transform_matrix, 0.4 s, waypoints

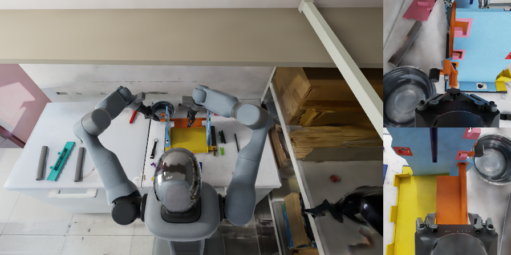R 577 -6 131, 8 27 -96, 99 3 10, 69. L 597 183 125, 2 -56 -83, -100 -4 0, 0. Camera -174 -43 1177, 56 1 -83, 1 -100 -1
right matrix: -0.059 0.995 0.085 0.577 0.963 0.034 0.266 -0.006 0.262 0.097 -0.960 0.131; gripper: 0.069
left matrix: 0.033 -0.999 0.023 0.597 -0.825 -0.041 -0.563 0.183 0.563 -0.001 -0.826 0.125; gripper: 0.000

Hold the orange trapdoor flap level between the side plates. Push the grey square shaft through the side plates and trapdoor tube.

right matrix: -0.058 0.995 0.085 0.577 0.964 0.034 0.265 -0.006 0.261 0.098 -0.960 0.131; gripper: 0.028
left matrix: 0.025 -0.999 0.020 0.597 -0.820 -0.032 -0.572 0.166 0.572 -0.002 -0.820 0.128
